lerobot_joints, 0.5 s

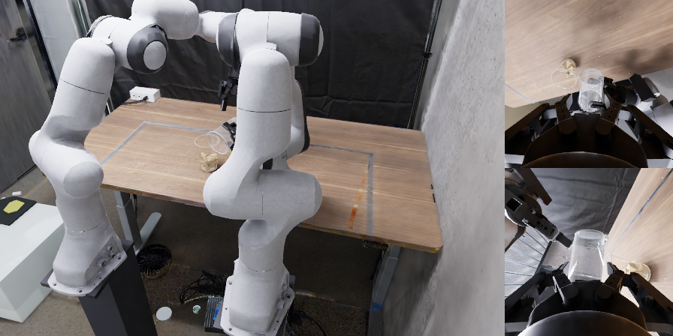R joints 14 15 -5 -156 136 92 -137, 467 -11 185, 61 79 6, 16 -5 -99, 77. L joints -30 30 8 -79 -9 82 -47, 519 -16 257, -45 9 -89, -31 -95 6, 67. Camera -608 -390 863, 78 21 -59, 26 -97 0
{"right_j1.pos": 13.5, "right_j2.pos": 14.8, "right_j3.pos": -5.3, "right_j4.pos": -156.2, "right_j5.pos": 136.2, "right_j6.pos": 92.3, "right_j7.pos": -137.2, "right_grip.pos": 91, "left_j1.pos": -30.5, "left_j2.pos": 30.3, "left_j3.pos": 8.1, "left_j4.pos": -79.4, "left_j5.pos": -9.3, "left_j6.pos": 82.2, "left_j7.pos": -47.4, "left_grip.pos": 79}

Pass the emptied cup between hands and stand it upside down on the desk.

{"right_j1.pos": 13.5, "right_j2.pos": 15.1, "right_j3.pos": -5.3, "right_j4.pos": -155.9, "right_j5.pos": 136.2, "right_j6.pos": 92.3, "right_j7.pos": -137.2, "right_grip.pos": 91, "left_j1.pos": -31.4, "left_j2.pos": 36.6, "left_j3.pos": 8.2, "left_j4.pos": -70.1, "left_j5.pos": -8.5, "left_j6.pos": 76.6, "left_j7.pos": -51.3, "left_grip.pos": 79}
